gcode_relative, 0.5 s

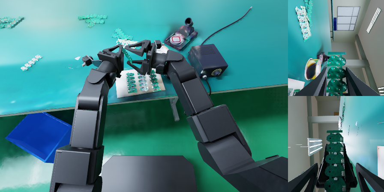R 589 81 119, 26 97 0, -2 1 -100, 68. L 614 116 122, 94 -33 0, 0 0 100, 33. Base. Camera 219 26 460, 50 0 -87, 0 -100 0

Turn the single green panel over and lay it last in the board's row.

T1 G91 G1 X0.5 Y-0.2 Z3.3 A0.0 B0.0 C0.0 S26.8
T2 G91 G1 X0.7 Y-0.2 Z1.3 A0.1 B-0.2 C-0.1 S27.1
